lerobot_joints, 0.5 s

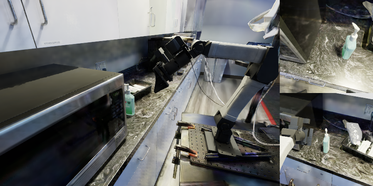R joints 1 72 78 -46 -1 0, 334 6 244, 76 2 -64, 2 -100 -2, 74. Camera 247 620 500, 25 -87 -41, -96 -27 -1
{"j1.pos": 0.5, "j2.pos": 72.1, "j3.pos": 77.8, "j4.pos": -45.8, "j5.pos": -0.9, "j6.pos": 0.3, "grip.pos": 100}

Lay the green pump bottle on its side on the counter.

{"j1.pos": -10.2, "j2.pos": 75.9, "j3.pos": 76.1, "j4.pos": -38.7, "j5.pos": -14.0, "j6.pos": -8.4, "grip.pos": 100}
